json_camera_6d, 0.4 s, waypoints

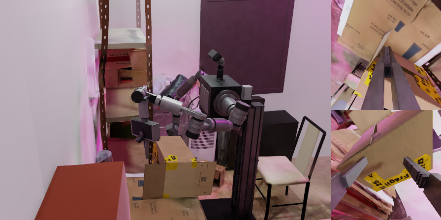R 49 225 1856, -7 38 -92, -43 -85 -31, 60. L -85 218 1456, 7 96 26, -68 -15 72, 0. Camera 1033, 0 -94 -34
{"right": {"position": [0.049, 0.225, 1.856], "rotation": [0.900, -0.373, -0.226, -0.430, -0.847, -0.314], "gripper": 0.060}, "left": {"position": [-0.085, 0.218, 1.456], "rotation": [-0.733, 0.221, -0.643, -0.677, -0.146, 0.721], "gripper": 0.000}}

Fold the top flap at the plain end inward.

{"right": {"position": [0.044, 0.226, 1.853], "rotation": [0.931, -0.318, -0.181, -0.362, -0.874, -0.325], "gripper": 0.071}, "left": {"position": [-0.083, 0.227, 1.434], "rotation": [-0.738, 0.229, -0.634, -0.671, -0.154, 0.725], "gripper": 0.000}}
